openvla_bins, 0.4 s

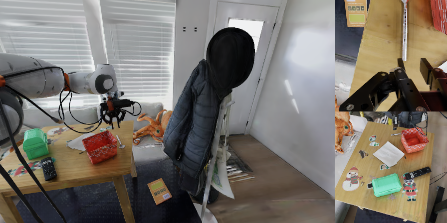R -307 87 795, -1 92 39, -87 19 -46, 29. Camera 478, 1 -92 -39

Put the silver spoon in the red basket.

128 128 128 128 128 128 83
